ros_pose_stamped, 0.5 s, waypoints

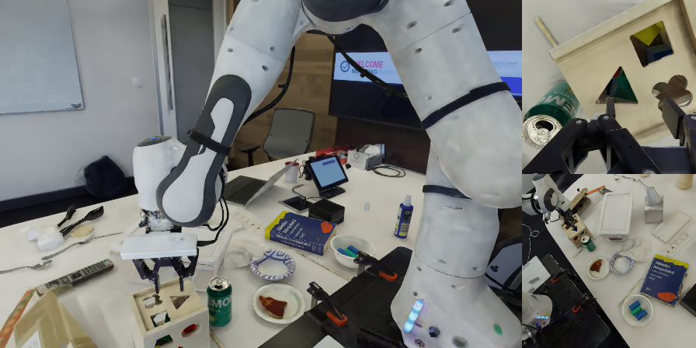R 437 324 166, -2 -1 -100, 56 83 -2, 49. Camera -111 556 653, 69 -63 -34, -67 -75 3
pose: {position: {x: 0.4367, y: 0.3244, z: 0.1655}, orientation: {x: -0.296, y: -0.955, z: 0.007, w: 0.008}}
gripper: {position: 0.0494}

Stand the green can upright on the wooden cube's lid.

pose: {position: {x: 0.4199, y: 0.2002, z: 0.1709}, orientation: {x: -0.615, y: -0.788, z: 0.004, w: 0.000}}
gripper: {position: 0.0878}
